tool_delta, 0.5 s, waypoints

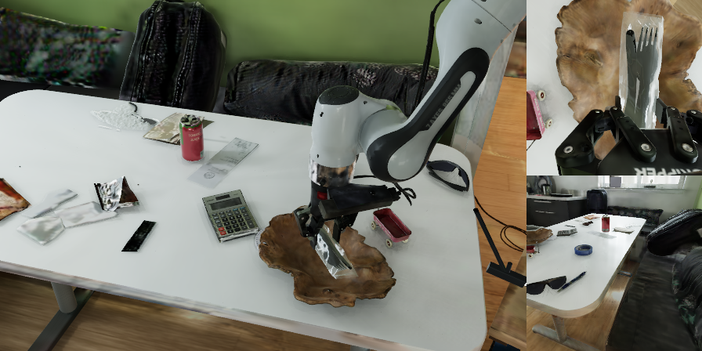R 136 786 833, 0 100 -3, -95 -1 -33, 50. Camera 872, 0 59 80, 100 -1 0

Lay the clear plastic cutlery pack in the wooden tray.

R500507504499500499459
